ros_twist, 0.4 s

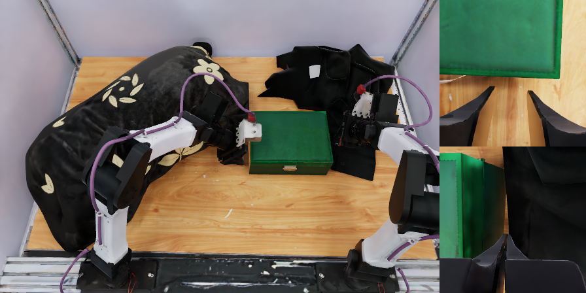R 382 -300 54, 59 31 -75, 5 -94 -35, 0. L 327 -23 52, -2 -76 -65, -100 1 2, 36. Camera -147 11 952, 49 3 -87, 1 -100 -3

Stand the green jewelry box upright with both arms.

right_twist: {linear: {x: 0.000, y: 0.000, z: 0.000}, angular: {x: 0.00, y: 0.00, z: 0.00}}
right_gripper: {position: 0.000}
left_twist: {linear: {x: 0.001, y: -0.005, z: 0.001}, angular: {x: 0.00, y: 0.00, z: 0.00}}
left_gripper: {position: 0.036}
